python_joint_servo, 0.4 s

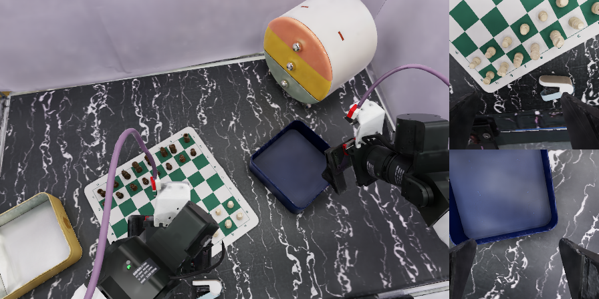R joints -5 73 55 -33 -17 -18, 323 -293 156, 63 23 -74, 34 -94 -1, 92. L joints -51 89 75 -63 -17 -40, 205 92 148, 38 1 -93, -15 -99 -7, 90. Camera 144 2 754, 39 -7 -92, -18 -98 0
right.servo_j([-0.081, 1.282, 0.960, -0.576, -0.297, -0.306])
right.gripper.move(0.092)
left.servo_j([-0.898, 1.558, 1.313, -1.098, -0.295, -0.690])
left.gripper.move(0.090)

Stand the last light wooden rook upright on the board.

right.gripper.move(0.093)
left.servo_j([-1.023, 1.721, 1.581, -1.367, -0.636, -1.415])
left.gripper.move(0.093)
